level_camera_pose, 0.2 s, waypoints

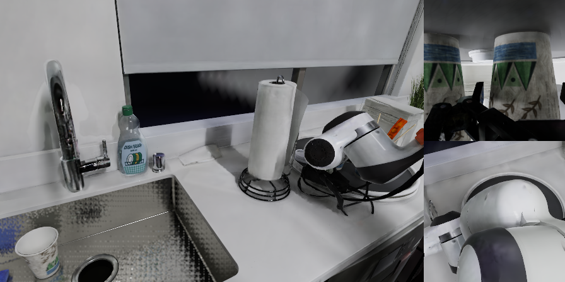R 464 371 741, 58 35 73, -78 -2 63, 88. Camera 449, 2 42 91, 100 -5 0
R616593435558535573422498563088

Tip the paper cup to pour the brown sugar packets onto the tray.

R617594437559536573422500563087
